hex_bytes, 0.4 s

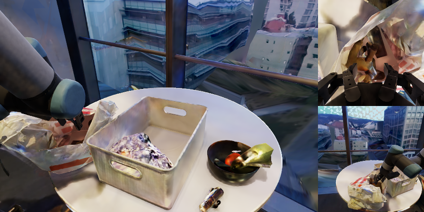R -307 358 561, 2 94 35, -95 -9 30, 57. Camera 534, -1 47 89, 100 2 0

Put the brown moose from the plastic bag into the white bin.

857806B9F81C7F581B530
